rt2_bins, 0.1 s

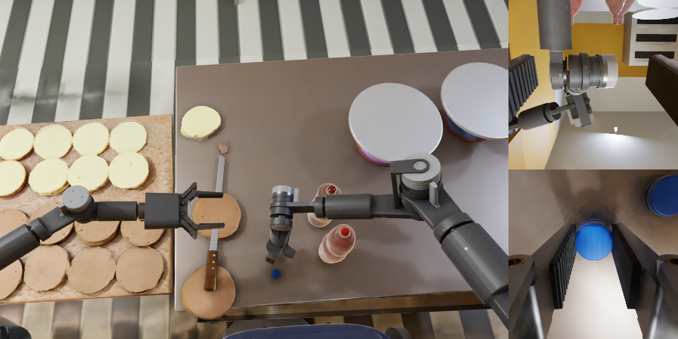R 345 -13 31, 0 0 -100, -84 54 0, 26. L 397 130 340, 1 -98 -18, 100 2 -1, 73. Camera 67 58 1326, 41 -1 -91, -5 -100 -1

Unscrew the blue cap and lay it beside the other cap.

0 128 128 127 128 128 128 90 128 128 128 128 128 128 2
